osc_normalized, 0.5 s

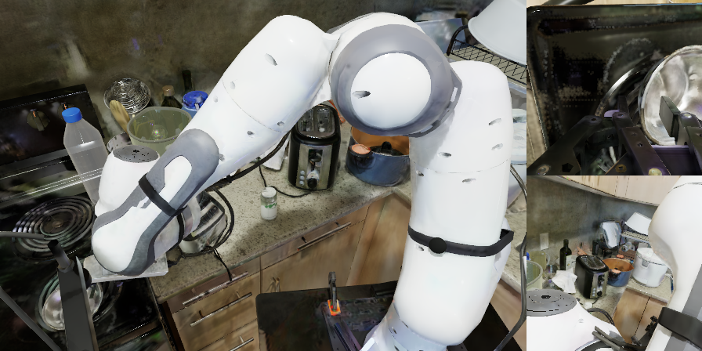R 159 610 103, -14 40 -91, -28 86 42, 36. Camera -254 323 746, 75 -9 -66, -13 -99 0

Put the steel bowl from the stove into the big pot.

[-0.006, 0.010, -0.042, 0.000, 0.000, 0.000, 0.18]
